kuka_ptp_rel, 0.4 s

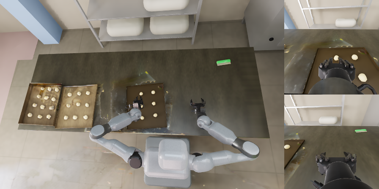R joints 56 13 -104 127 108 -9 43, 542 -262 105, 81 8 -58, 10 -99 0, 88. L joints 121 30 -71 -118 -122 0 -49, 569 270 91, 78 6 -62, 7 -100 0, 29. Camera 5 -21 1725, 33 15 -93, 5 -99 -14

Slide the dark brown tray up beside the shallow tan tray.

R: PTP_REL {A1 0.33, A2 -0.70, A3 -0.04, A4 -0.13, A5 -0.30, A6 -0.71, A7 -0.58}
R: GRIP(89.4)
L: PTP_REL {A1 8.30, A2 19.71, A3 -8.44, A4 2.65, A5 -7.08, A6 -12.22, A7 -12.17}
L: GRIP(29.8)
